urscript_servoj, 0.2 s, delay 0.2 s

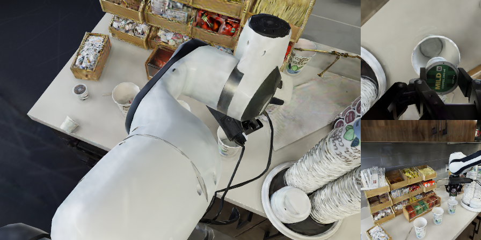R joints -19 3 14 -114 -2 118 30, 568 -55 181, 0 -2 -100, 58 82 -2, 47. Camera 196 -82 848, 41 22 -88, 46 -89 0
servoj([-0.3253, 0.0534, 0.2410, -1.9870, -0.0339, 2.0593, 0.5277])
rq_move(120)

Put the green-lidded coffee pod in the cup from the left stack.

servoj([-0.3399, 0.0505, 0.2512, -1.9909, -0.0096, 2.0611, 0.4913])
rq_move(234)
